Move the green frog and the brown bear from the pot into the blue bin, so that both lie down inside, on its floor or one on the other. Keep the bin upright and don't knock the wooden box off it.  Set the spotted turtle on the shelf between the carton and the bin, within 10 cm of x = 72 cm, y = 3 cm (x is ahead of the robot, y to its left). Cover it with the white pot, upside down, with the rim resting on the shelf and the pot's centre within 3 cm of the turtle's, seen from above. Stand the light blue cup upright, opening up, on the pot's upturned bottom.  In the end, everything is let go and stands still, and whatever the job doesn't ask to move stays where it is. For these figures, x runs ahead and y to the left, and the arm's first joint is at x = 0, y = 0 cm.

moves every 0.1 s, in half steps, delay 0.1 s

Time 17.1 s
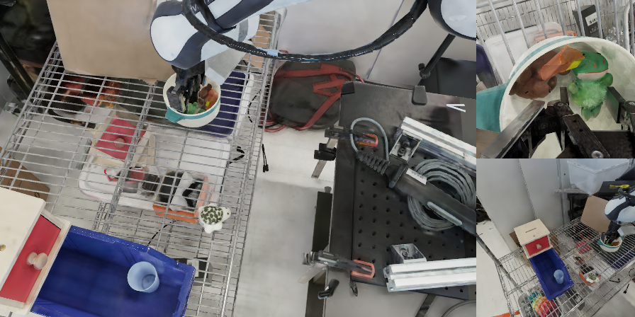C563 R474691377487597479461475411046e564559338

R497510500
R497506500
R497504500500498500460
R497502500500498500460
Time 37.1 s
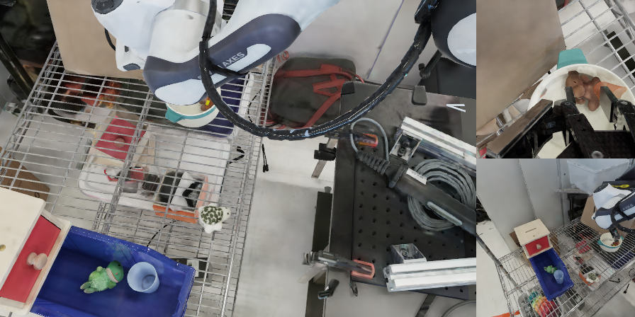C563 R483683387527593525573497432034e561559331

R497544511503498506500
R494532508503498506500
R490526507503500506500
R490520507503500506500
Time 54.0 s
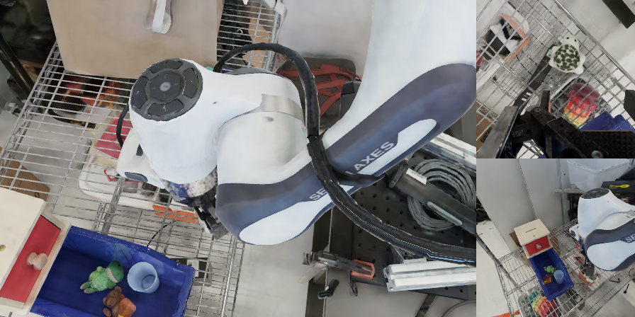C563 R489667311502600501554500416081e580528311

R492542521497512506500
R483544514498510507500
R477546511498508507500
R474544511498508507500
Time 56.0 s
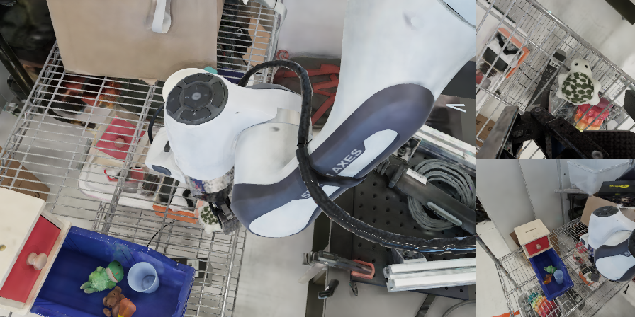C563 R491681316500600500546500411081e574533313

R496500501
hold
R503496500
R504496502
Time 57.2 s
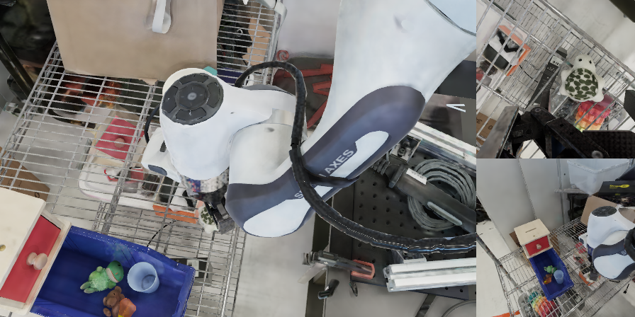C563 R490681316500600500546500411081e573534313

R504498499
R504498499
R504498499
R504518499
R504538502
R501554501
R496568501
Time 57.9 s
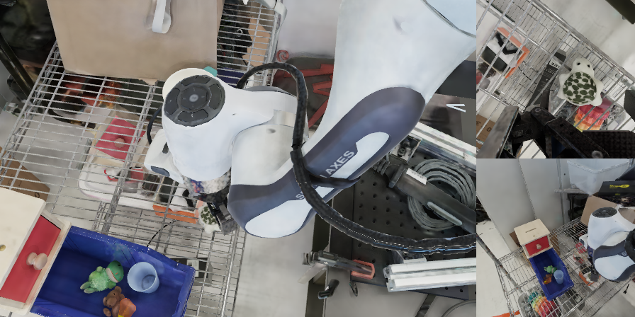C563 R491683316501600500546499411081e573535313

R490570501
R487564501
R483552502
R479544504
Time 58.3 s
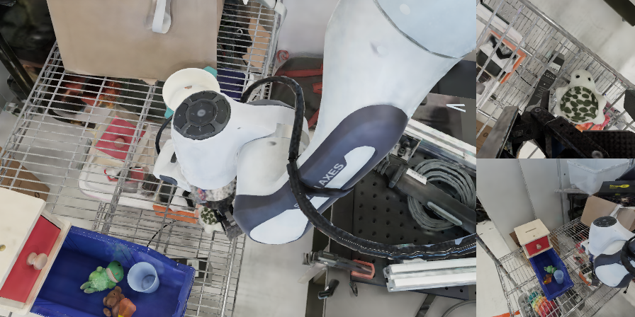C563 R493691316502600499546499411081e570539314

R477534505
R477530505
R479524504
R479520504
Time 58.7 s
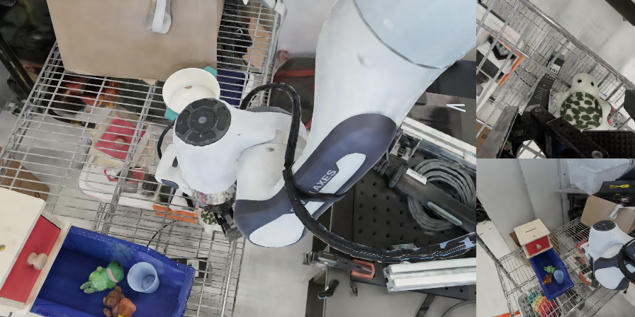C563 R493694315502600499546499411081e568541314

R480516505503500503460
R481514504503500503460
R481514504503500503460
R481514504503500503460
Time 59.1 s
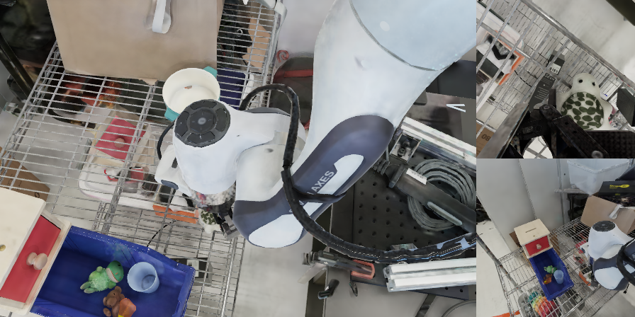C563 R492694316501600499546499411063e567542314

R484514504501500501460
R489512502503500500460
R494512503503500500460
R498512504501500499460
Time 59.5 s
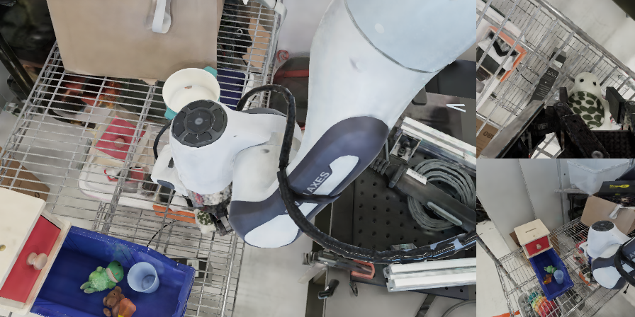C563 R490695316500600499546499411046e567542314

R500512503501500499460
R503512503
R503512503
R503512503
R503512503
R503506503
R501498504
R498484507
R497470508
R497448511
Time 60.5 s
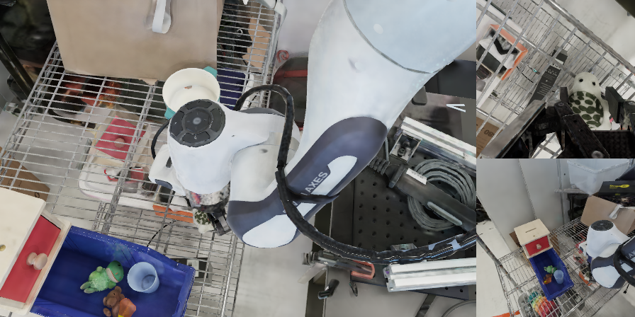C563 R489694316499600499546500411043e567542314

R501432513502500496460
R508442509502500496464
R514454506500500494471
R518468502500500494477
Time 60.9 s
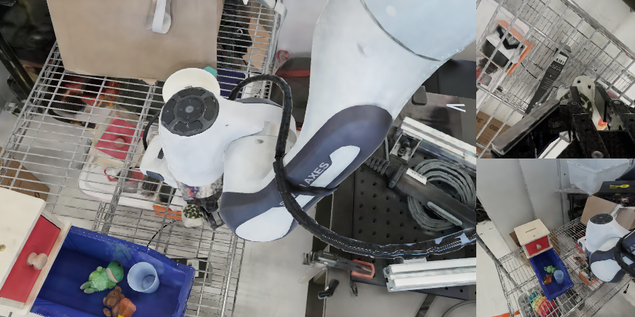C563 R486689317498600500546501411019e568540314

R521478502500500494487
R521480502500500494500
R500500500500500500500
R500500500
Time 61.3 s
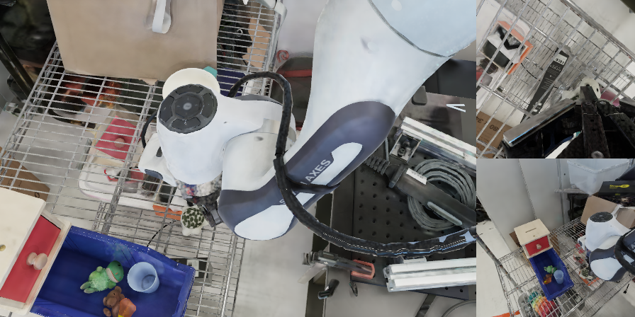C563 R486688317498600500546501411000e569539314

hold
hold
R499494499500500500540
R496488498500502500540
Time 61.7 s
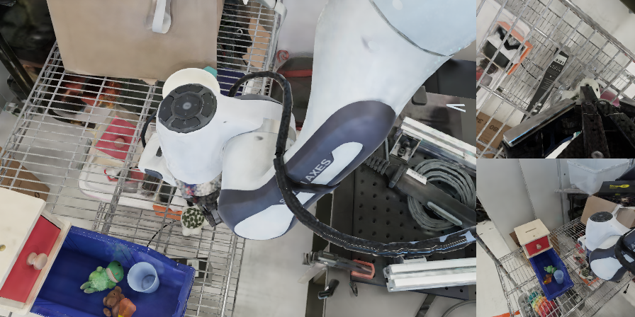C563 R486687317499600500546501411001e569539314

R489478494500506500540
R482466490500510500540
R479466487500512497540
R481470482500512497540
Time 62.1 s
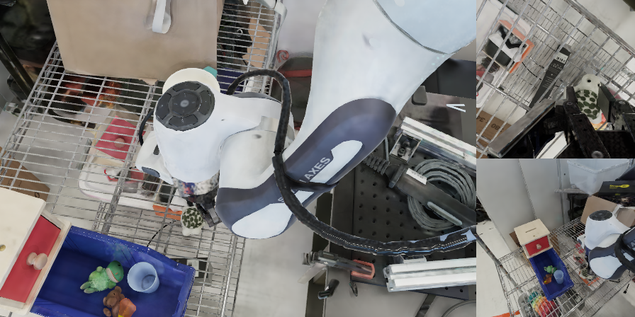C563 R485686317498600500545501411035e569539314

R484476480500512497540
R485482478500512497533
R486484480499514496523
R486486483499514496514
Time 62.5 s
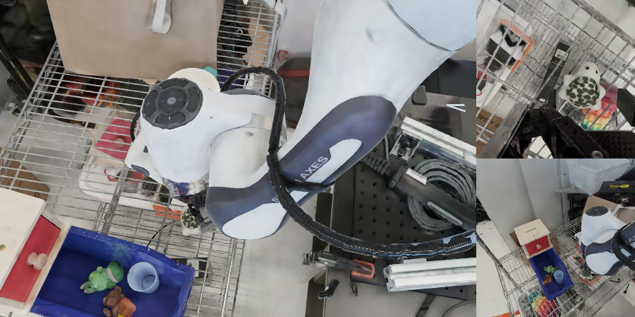C563 R482683316498600500541501409073e570538313

R489490486500510497505
R492494488500508497500
R496496490500506497500
R497498491500506497500
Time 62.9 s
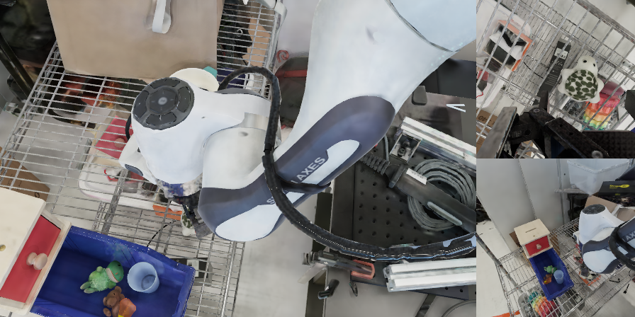C563 R481681315499600500539501408082e570538312

R499498493499506499500
R499500493499506499500
R499500493
R499500496
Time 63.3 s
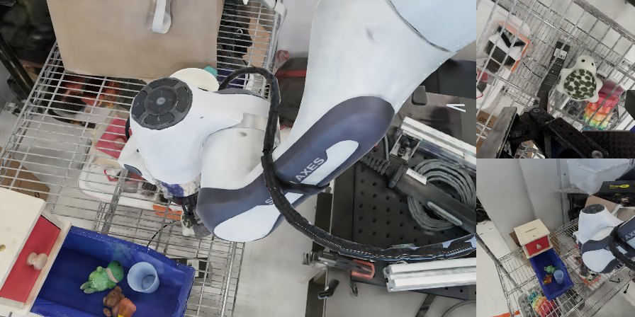C563 R481681314500600500538500407082e570538312

hold
hold
hold
hold
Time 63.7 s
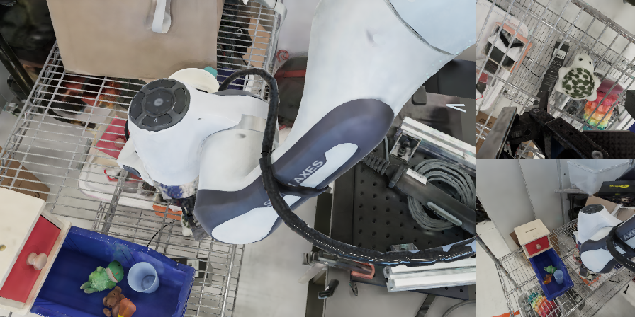C563 R481681314500600500536500407082e569539312

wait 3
R497522500500506500500
R494542500500512500500
R493558501500514500500
R490562501501510501500
R486554500501506504500
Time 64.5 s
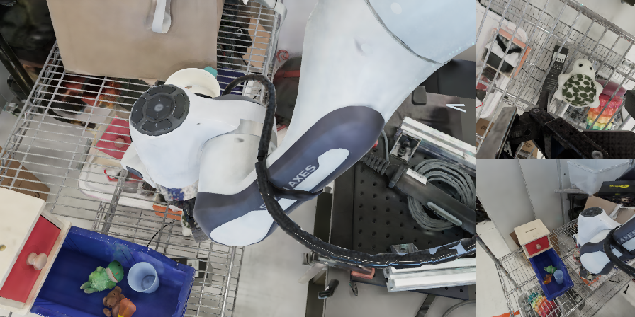C563 R482685314502600499532499405082e568541311

R483544499501504504500
R483534499
R484528501
R484518501501500507500
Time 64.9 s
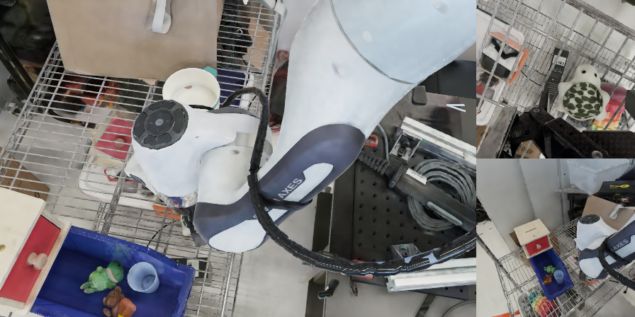C563 R482692314503600500530499405082e565545311

R487518501501500507500
R489518500501500507500
R489518500
R489518500
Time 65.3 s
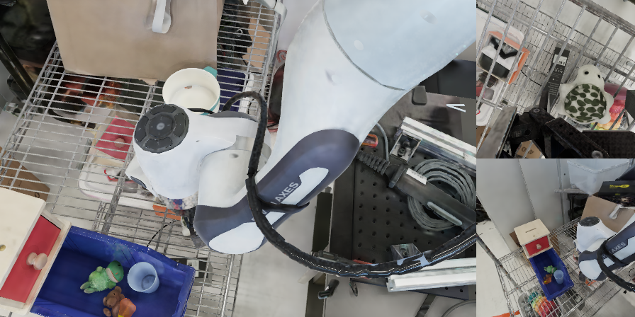C563 R481694314502600500530499405082e564547311

R489518500
R489514500
R487510501
R487506501500500506460
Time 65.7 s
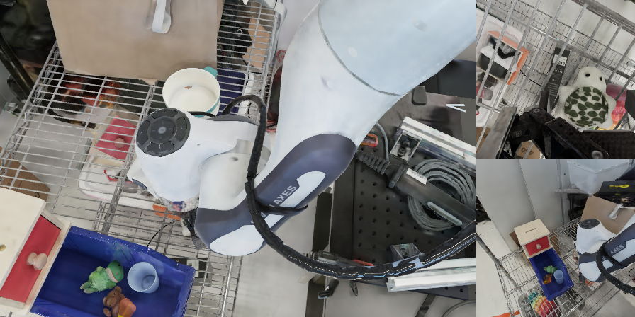C563 R481696314502600500530499405082e563548311

R490504501500500506460
R490504501500500506460
R492504500501500504460
R493504501501500504460
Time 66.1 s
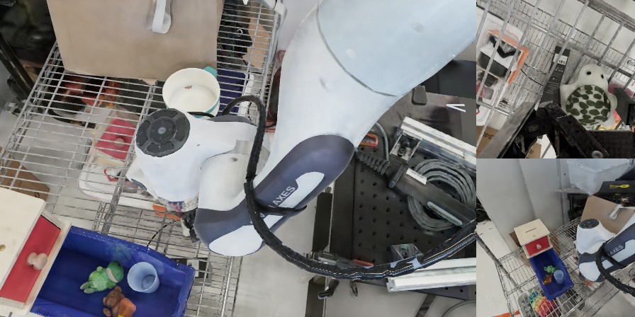C563 R480696314501600500530499405057e563548311

R499506499500500503460
R500506497501500501460
R504506499500500500460
R504506499
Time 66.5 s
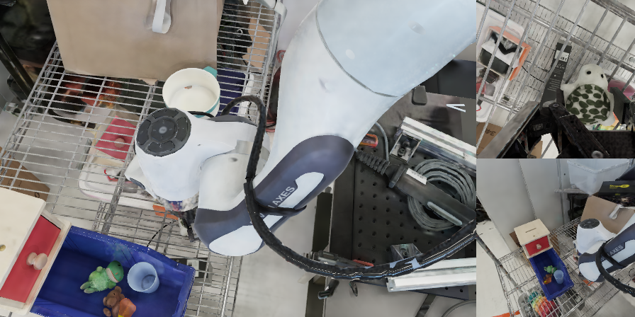C563 R479696314500600500530500405053e563548311

R504506499
R504506499
R504506499
R504506499
R504506499
R504506499
R504506499
R504506499
R504506499
R504506499
R504506499
R503498500
R501492501
R501474504
R498458507
R497438511
R495420513
R500426511
R508440509
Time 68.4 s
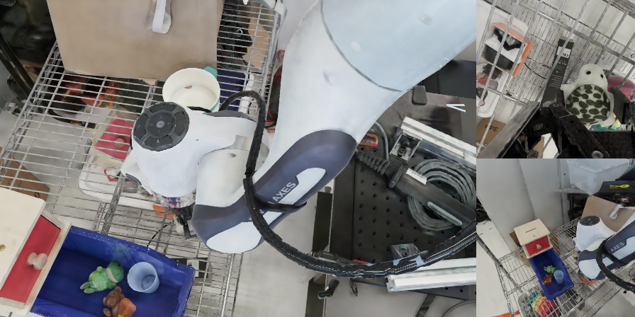C563 R477691315498600500530501405053e564547311

R514458506
R518470505499500493490
R521476505499500493490
R515476505
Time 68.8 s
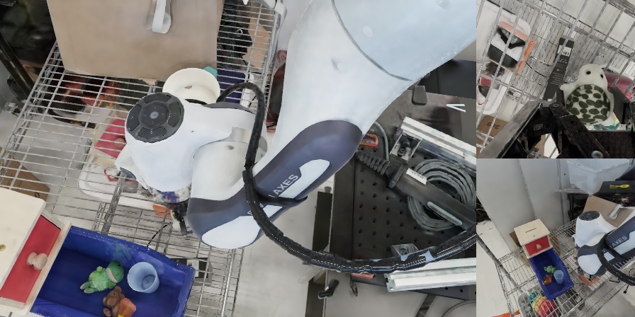C563 R477688315499600501530501404053e565545311

R511480503
R507488502
R504496499
R502502496
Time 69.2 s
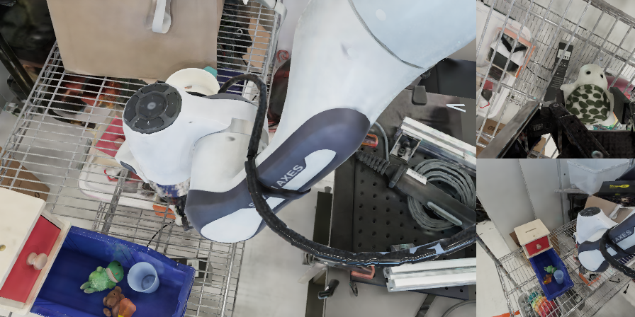C563 R479685316501600500529500404053e567542312

R499504496
R497504497
R496504498
R496504501
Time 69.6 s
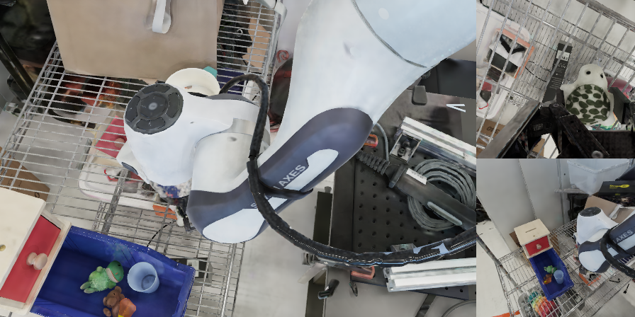C563 R479685316501600500529500404053e567542312

R496502501
R496502501
R494502500
R494502500
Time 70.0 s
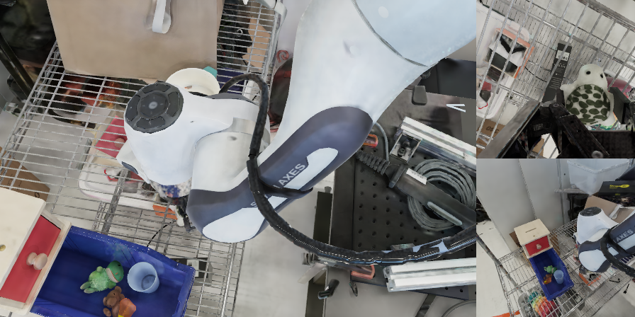C563 R479685316501600500530500404053e567542312

R494502500
R494502500
R496502501
R496502501
R496502501
R496502501
R496504501
R487496512500492503490
R478488526500486503490
R468492541501472501490
R462498553500462500490
R462512555500456497490
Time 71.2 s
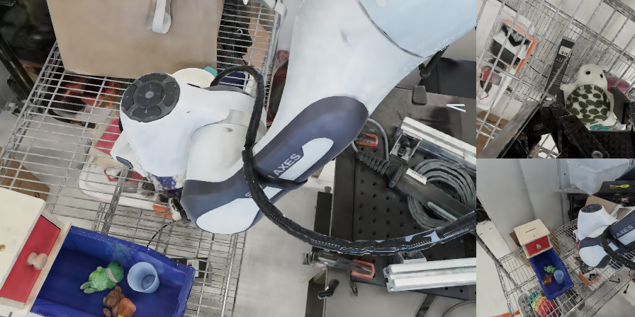C563 R476683319499600500538500407053e567543314

R462522555500452497490
R460532554502450496490
R460536548502452496490
R471530533502464496490
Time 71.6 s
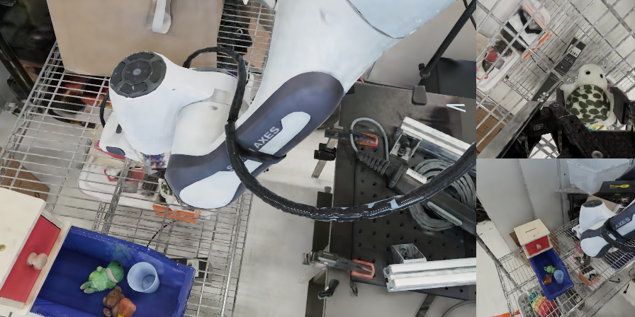C563 R470685328498600500559501419053e564547319

R474530525502468496490
R478528521502470496490
R481524518502472496490
R484522518500476497490
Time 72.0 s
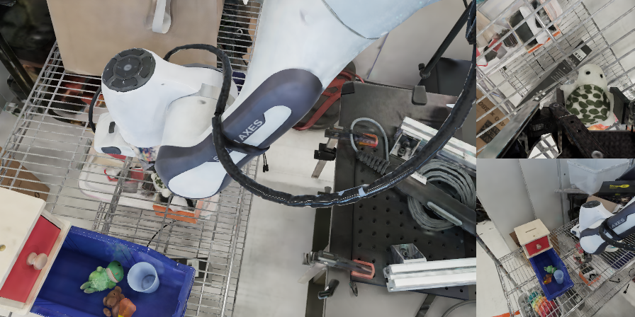C563 R466689333498600500571501430053e562553323

R488522514500482497490
R494520511500488494490
R496522507500490494490
R497520506502492496490
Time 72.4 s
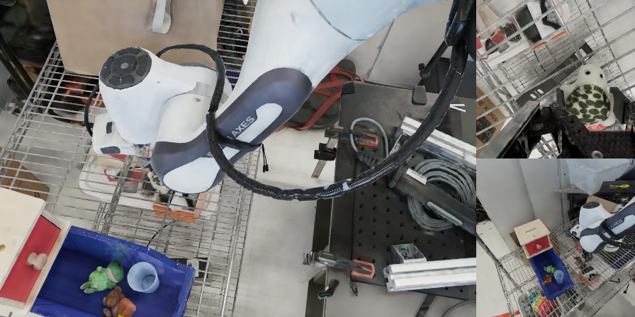C563 R464692335498600500577501436053e560556325

R496522504502492496490
R500516503502494496490
R501512501502496496520
R503506500500498497520
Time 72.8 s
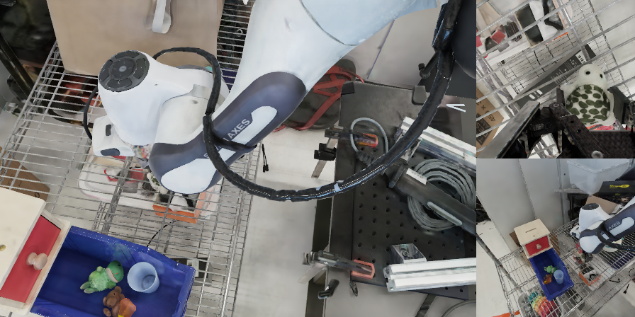C563 R463694336498600500579501438053e559559326

R504504499500498497520
R504502499500498497513
R504502499
R504502499
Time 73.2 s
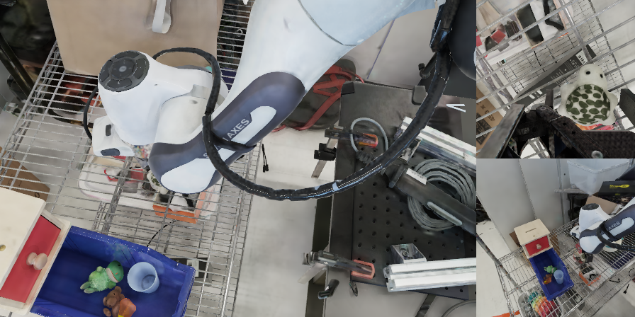C563 R463695336498600500579501439073e559559326

R504502499
hold
hold
hold
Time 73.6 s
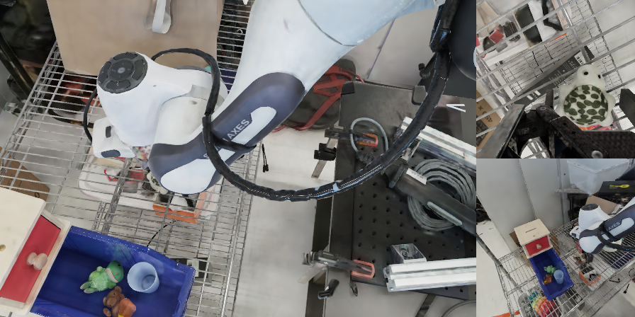C563 R464695336500600500580500439073e559559326

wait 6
R500480500
R500460500
R498434513510500493500
R502412526517498486500
R502410542529498481500
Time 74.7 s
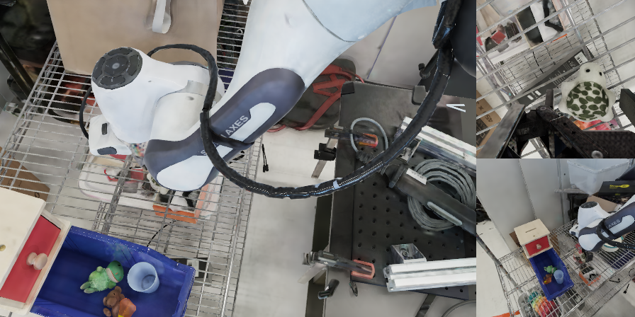C563 R463691337501600501580500440073e560559326

R500418552538498476500
R500434558543498473483
R495446559546498473483
R490460562545498474486
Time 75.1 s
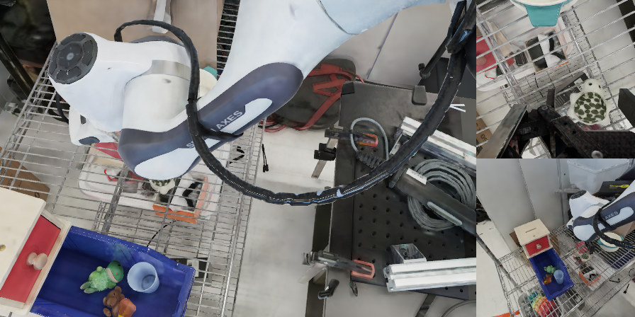C563 R464679345514598517582498443066e559557321

R485474560540500479500
R483486549534500484500
R482496542527500488500
R483500535523500492500
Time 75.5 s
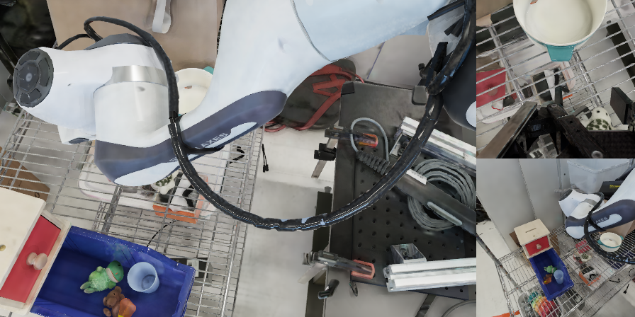C563 R465674355526590535583498444056e556563317

R485500531519500493500
R487500524516500496500
R488498519513500496500
R488496517513498496500
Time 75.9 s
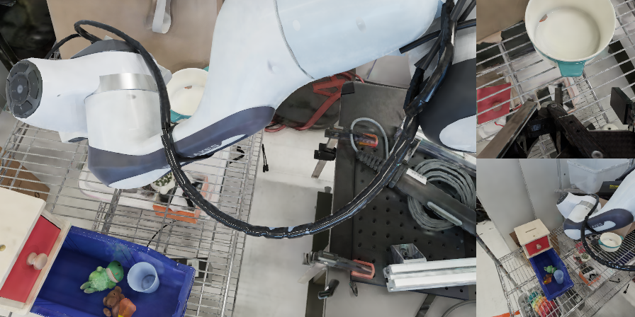C563 R464675360530586541583498444056e554569316

R488496514513498496500
R487496512513498496500
R489496505509498497500
R489496500507496499500
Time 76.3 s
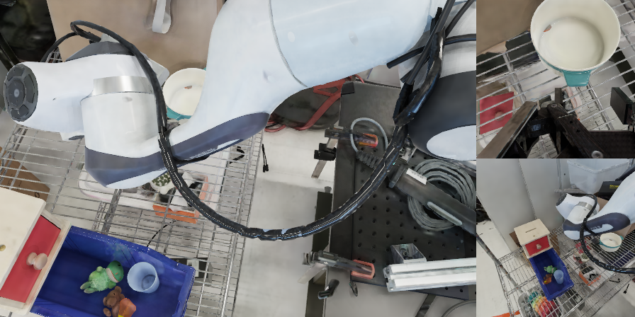C563 R464675363532584544582499443056e553572316

R489496497506496500500
R490496495
R490494493
R492494494
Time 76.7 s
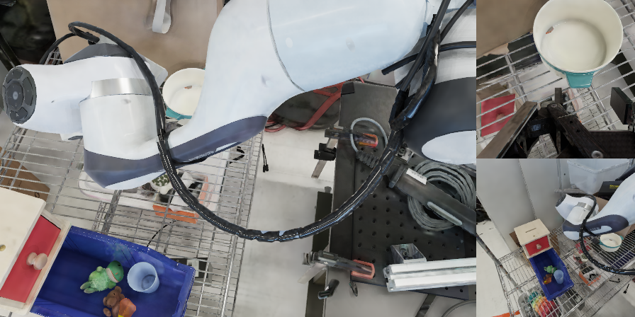C563 R464675363532583545583499444056e553574316

R493496493
R496498493
hold
hold
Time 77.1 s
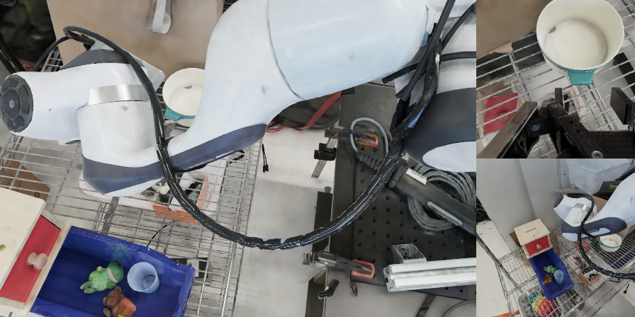C563 R463674362531582547583500445056e553574314

hold
hold
hold
hold
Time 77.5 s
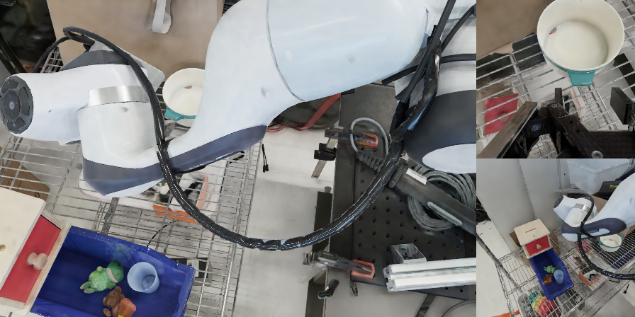C563 R463674362531582548584501445056e553574314

hold
R507516507
R512530516
R516540523
R518548525497500500500
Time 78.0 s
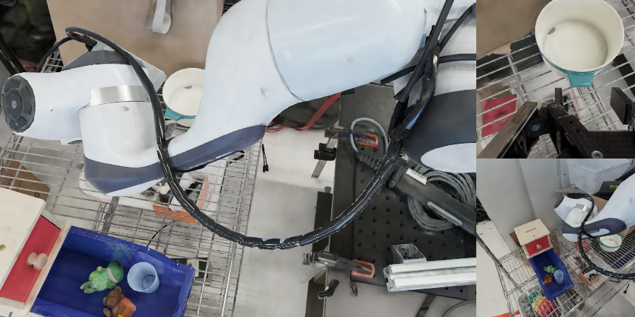C563 R464675363532582547583500444056e553575315

R513544523
R509540519
R505532514
R504526510
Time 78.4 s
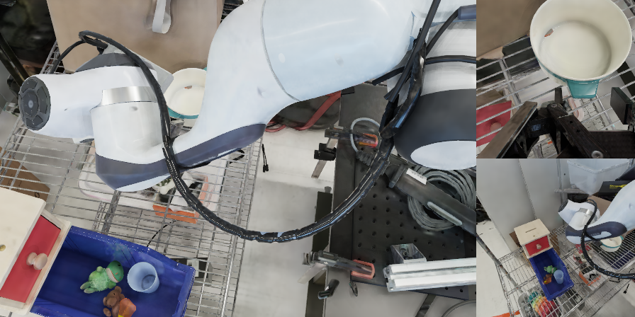C563 R467681367534582546583498444056e553577316

R503520509
R504516507
R503512506
R501510504
